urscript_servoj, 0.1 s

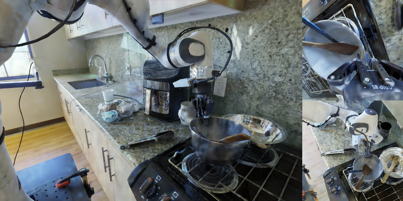R joints 23 35 -34 -96 4 122 15, 642 -116 141, -12 -23 -97, 42 87 -26, 22. Camera 134 -414 420, 59 74 -33, 78 -62 -1
servoj([0.3965, 0.6036, -0.5914, -1.6840, 0.0720, 2.1291, 0.2652])
rq_move(192)

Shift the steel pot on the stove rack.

servoj([0.3891, 0.5956, -0.5820, -1.7058, 0.0821, 2.1548, 0.2411])
rq_move(255)
